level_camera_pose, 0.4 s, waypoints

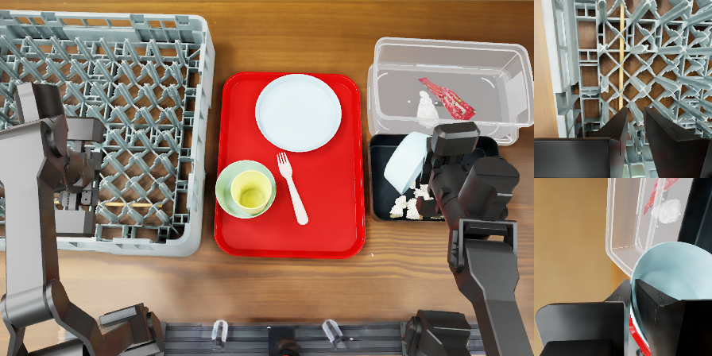R 283 710 296, -5 45 89, 8 89 -44, 3. L -296 731 228, -8 99 13, 2 -13 99, 14. Camera 900, 0 95 31, 100 0 0
R571678324495545589508589456003 L426683307492599513502487599014

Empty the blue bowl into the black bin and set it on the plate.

R545677334468554578574565485000 L426683307492599513502487599015
